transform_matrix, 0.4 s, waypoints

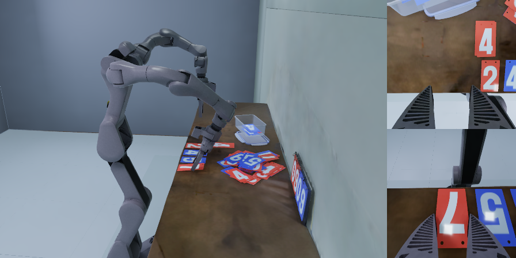R 373 -128 24, -45 1 -89, 2 100 0, 75. L 370 355 161, 0 0 -100, -1 -100 0, 86. Camera 535 -1768 830, -9 93 -34, 99 10 0
right matrix: -0.891 0.019 -0.453 0.373 0.015 1.000 0.012 -0.128 0.453 0.004 -0.891 0.024; gripper: 0.075
left matrix: 1.000 -0.010 -0.002 0.370 -0.010 -1.000 -0.004 0.355 -0.002 0.004 -1.000 0.161; gripper: 0.086

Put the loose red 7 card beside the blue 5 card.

right matrix: -0.890 0.022 -0.455 0.372 0.017 1.000 0.015 -0.127 0.455 0.005 -0.891 0.022; gripper: 0.087
left matrix: 1.000 -0.009 -0.003 0.370 -0.009 -1.000 -0.005 0.355 -0.003 0.005 -1.000 0.161; gripper: 0.087
